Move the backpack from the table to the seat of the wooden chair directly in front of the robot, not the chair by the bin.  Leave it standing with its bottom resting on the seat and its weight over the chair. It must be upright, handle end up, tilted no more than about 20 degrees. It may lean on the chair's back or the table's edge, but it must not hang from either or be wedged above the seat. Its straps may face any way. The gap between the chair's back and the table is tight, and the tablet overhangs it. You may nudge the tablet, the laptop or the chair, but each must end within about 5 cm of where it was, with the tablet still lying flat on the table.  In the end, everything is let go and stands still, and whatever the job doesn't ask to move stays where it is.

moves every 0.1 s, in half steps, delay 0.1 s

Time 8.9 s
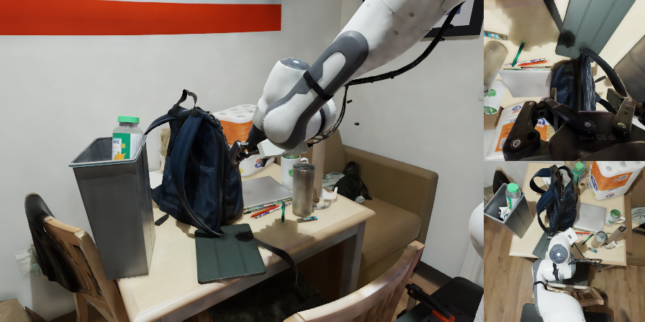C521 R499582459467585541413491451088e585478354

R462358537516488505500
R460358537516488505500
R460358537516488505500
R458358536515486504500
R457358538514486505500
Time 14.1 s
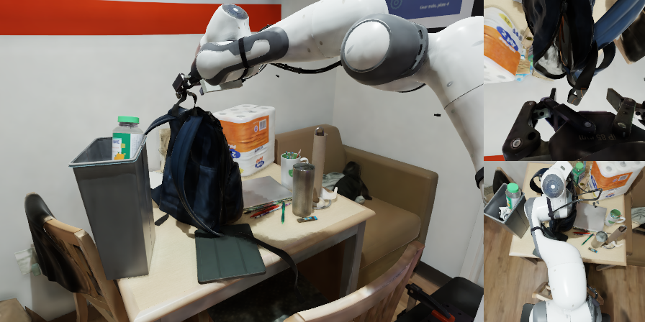C521 R452541508451568555425500434088e563507386

R496502509502502501460
R498498506502502501460
R499498504502500501460
R500498503500500500460
R500500503500500500460
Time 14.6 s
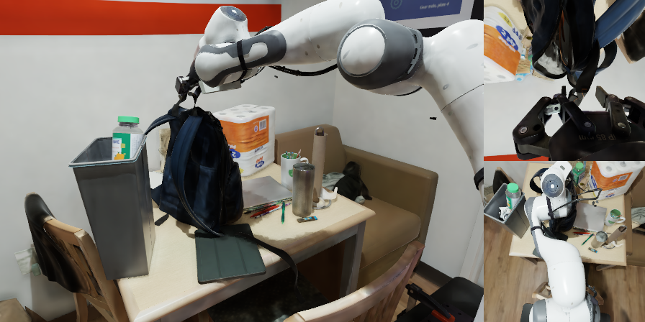C521 R452541509451567556425500434046e562509387

R500500503500500500460
R499502502500500500464
R500502500500500500474
R498502499500500500482
R498502499500500500483
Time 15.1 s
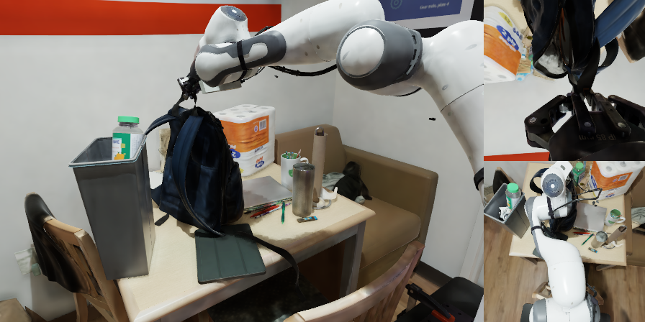C521 R452541509451567556424500435018e562509387

R498502499500500500483
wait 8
R501492498
R502482497
R506464495
R510446493
R520422487500504500490
R530396483502506501490
R542364474503512502490
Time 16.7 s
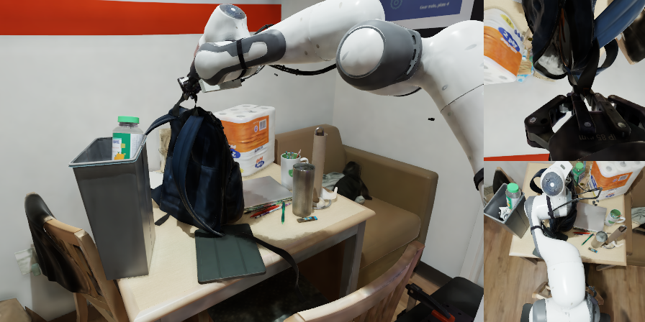C521 R453541509453569555424500435018e562508386

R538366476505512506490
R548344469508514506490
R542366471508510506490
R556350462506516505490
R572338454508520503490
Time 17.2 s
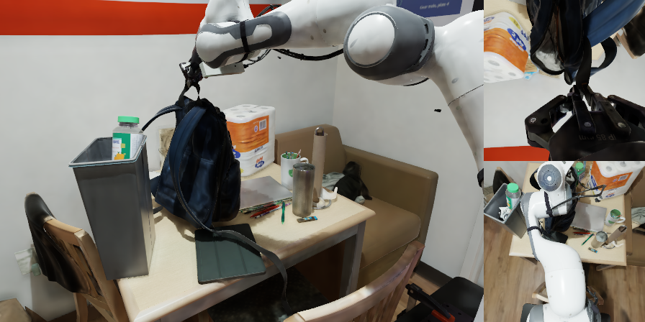C521 R457524507455567559420499440010e564502382

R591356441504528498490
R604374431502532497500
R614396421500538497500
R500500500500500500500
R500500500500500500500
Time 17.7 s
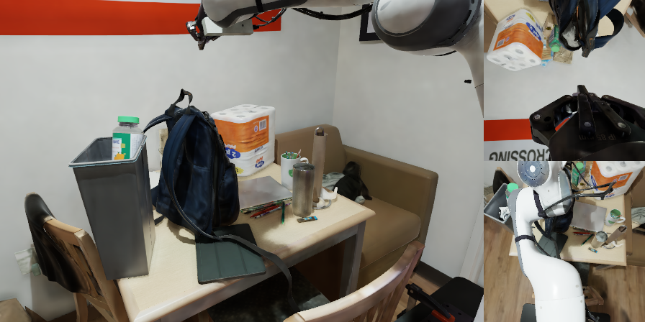C521 R469498499464563568411499454001e569492373

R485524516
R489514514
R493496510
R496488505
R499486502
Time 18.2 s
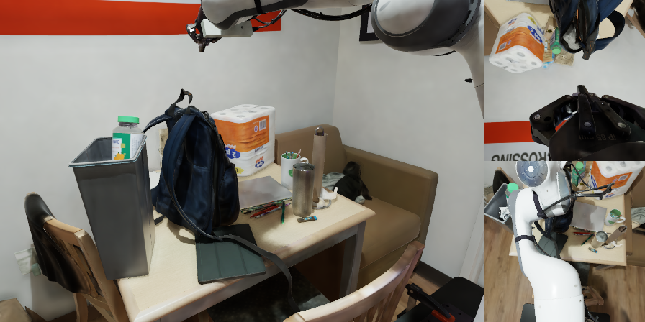C521 R467503500464565567411499454001e568492373

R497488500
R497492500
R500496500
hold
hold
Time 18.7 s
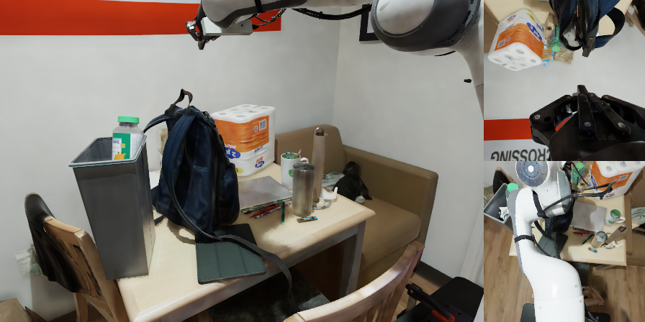C521 R466501501463563568412499452001e568492373

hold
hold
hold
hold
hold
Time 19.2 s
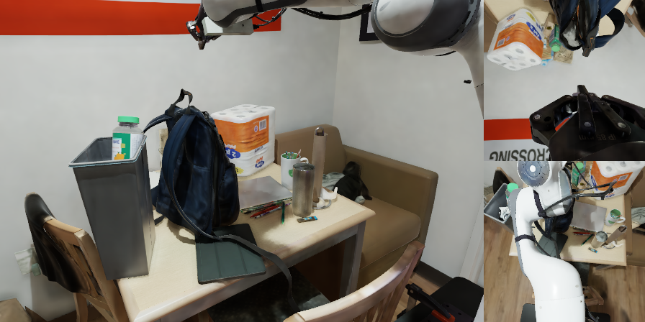C521 R467501501462563568412499452001e569492373

hold
hold
R491520496498496499540
R484538495498494499540
R473564492497490498540
R468582493495486496540
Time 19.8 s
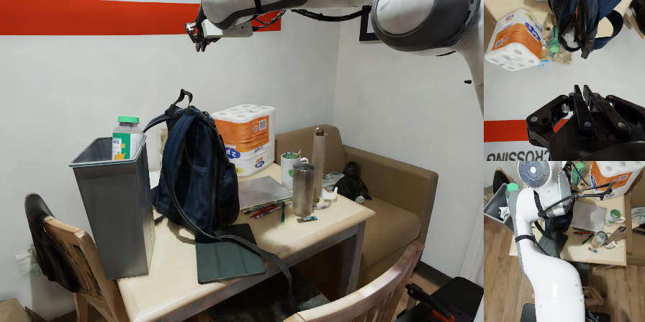C521 R465505500461564566413499450021e568493374

R470582493495486496540
R472576494495486496540
R475566494497488498540
R478556493497490498539
R480546493497492498529
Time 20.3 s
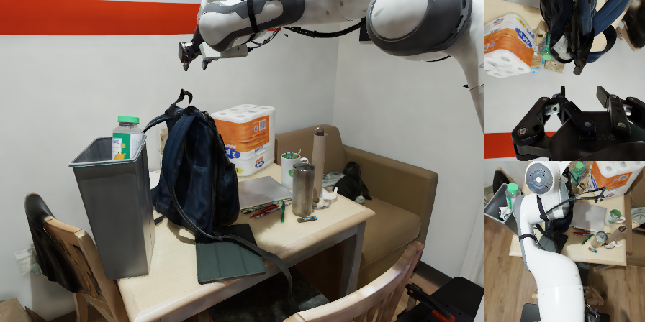C521 R460519499457567561418499443069e568494376

R485538494498492499520
R488530496498494499510
R490524497
R492522497498496499500
R491520496
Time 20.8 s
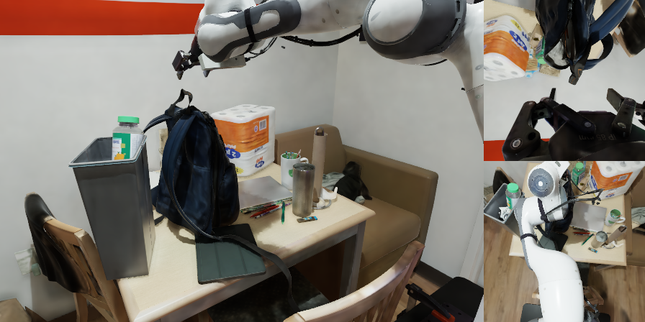C521 R457525499456568559420499440088e567496377

R491520496498494499500
R491520498
R494514498
R496508499
R498504499
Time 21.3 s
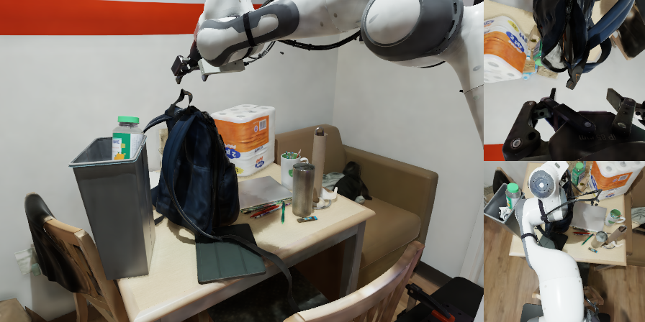C521 R456528498455569557421499438088e567497378

R498502499
hold
R485522516500502500500
R474540531
R467550540500504500500
R468538539
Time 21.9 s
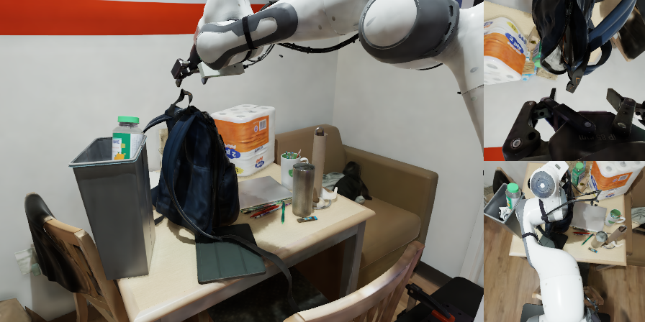C521 R455533500455569556421499438088e565499379

R467530540
R470520537504506498500
R474514535504506498500
R476512532505506496500
R481512528504508495500
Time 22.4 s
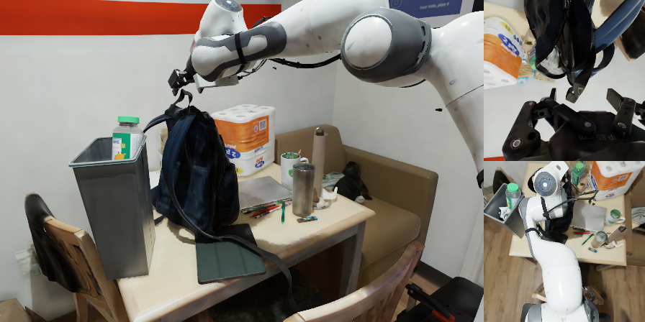C521 R450539504454569556421497439088e561506384

R485512526505508494500
R489510524503508492500
R490510523502508494500
R492510521502508494500
R494506518502508494500
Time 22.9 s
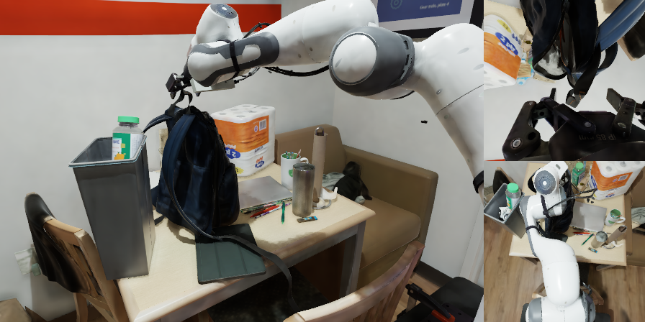C521 R448541507454569556421497439088e558511386

R495502514504506495460
R497500510504506495460
R500498507502506494460
R501496506503506492460
R501498506503506492460
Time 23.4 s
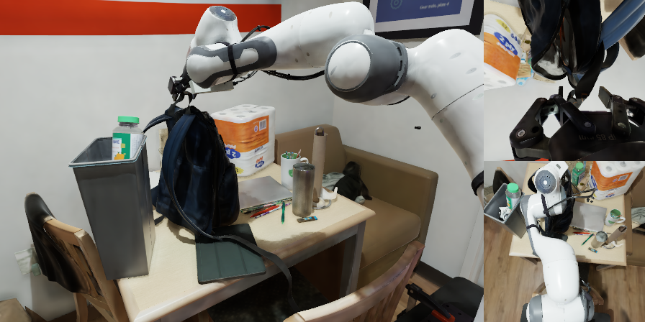C521 R448542509455569557420497440056e557514387

R499498504504506495460
R498500503501506498460
R500502503500504500465
R503502502500502500474
R503500502500502500483
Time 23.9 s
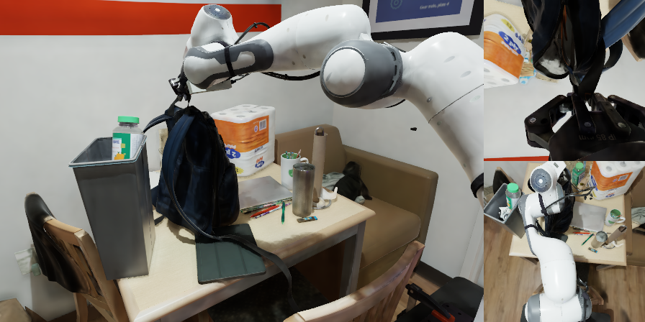C521 R447542509458569558419500441017e555515387

R503500502500502500483
R503500502499502502483
hold
hold
hold
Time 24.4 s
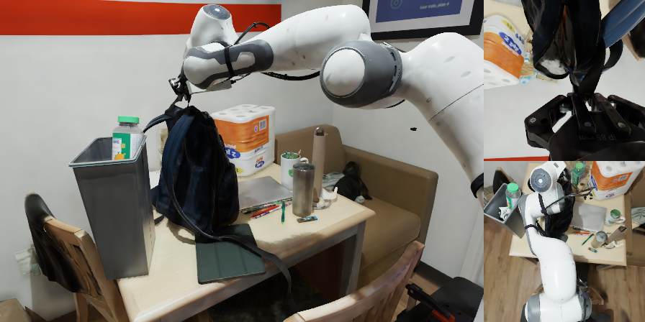C521 R447542509458569559419500442017e555515387

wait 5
R504490501
R506482499
R508464496
R510446493502500501490
R517422488503502502490
R523398480505504504490
